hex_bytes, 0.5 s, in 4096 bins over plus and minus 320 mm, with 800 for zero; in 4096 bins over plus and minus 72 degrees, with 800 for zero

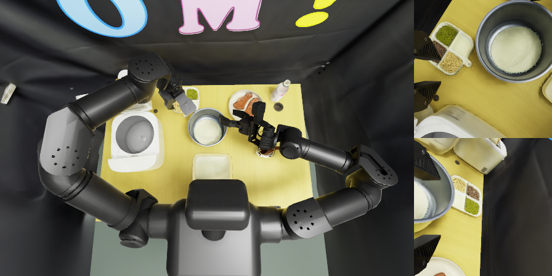R 75 844 278, -60 58 55, 80 44 41, 83. L -156 758 300, -9 99 11, -81 -1 -58, 33. Camera 1029, -2 98 19, 100 2 0

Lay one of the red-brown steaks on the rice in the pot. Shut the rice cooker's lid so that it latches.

8008008008008008003BA5A58535BB7C976871CB25
